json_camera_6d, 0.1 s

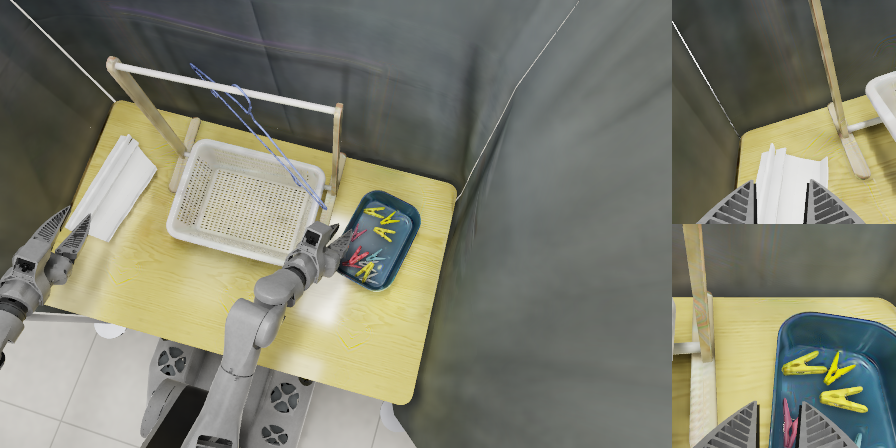R 15 19 1163, 41 -38 83, 88 39 -26, 27. L -568 -15 1032, 10 -69 71, 90 37 24, 34. Camera 1247, 0 -22 -97
{"right": {"position": [0.015, 0.019, 1.163], "rotation": [0.227, -0.838, -0.496, 0.882, 0.393, -0.261], "gripper": 0.027}, "left": {"position": [-0.568, -0.015, 1.032], "rotation": [0.431, -0.615, -0.660, 0.897, 0.372, 0.238], "gripper": 0.034}}

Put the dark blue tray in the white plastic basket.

{"right": {"position": [0.021, 0.017, 1.166], "rotation": [0.257, -0.839, -0.479, 0.878, 0.410, -0.247], "gripper": 0.029}, "left": {"position": [-0.568, -0.016, 1.032], "rotation": [0.431, -0.616, -0.660, 0.897, 0.372, 0.239], "gripper": 0.035}}
